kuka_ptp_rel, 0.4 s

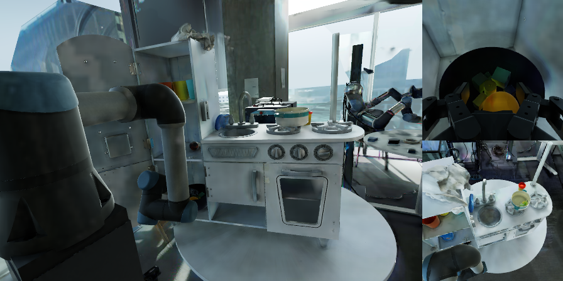R joints -160 1 95 -239 -102 9, 573 293 169, 81 6 -58, 8 -100 0, 66. Camera -83 -371 646, 77 59 -24, 58 -81 -10

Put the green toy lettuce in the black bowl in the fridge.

PTP_REL {A1 -0.17, A2 0.33, A3 0.40, A4 -1.70, A5 0.61, A6 -0.33}
